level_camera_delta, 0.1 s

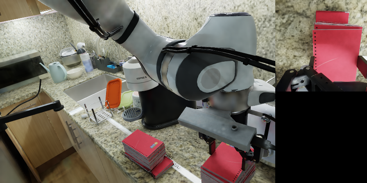R 151 392 337, 0 100 0, -67 0 74, 76. Camera 498, -9 43 90, 98 20 0

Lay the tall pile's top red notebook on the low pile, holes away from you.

R481481512500474501460
